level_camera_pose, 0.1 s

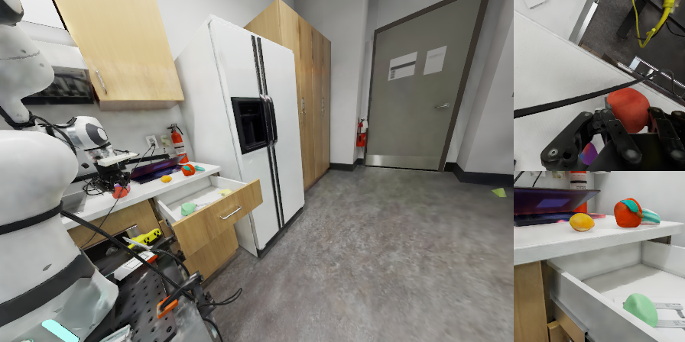R -697 218 624, 2 100 -2, -23 -1 -97, 39. Camera 452, -5 31 95, 99 15 0
R326554406502600498477499403039

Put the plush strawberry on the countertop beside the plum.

R323557408500600500478500402000
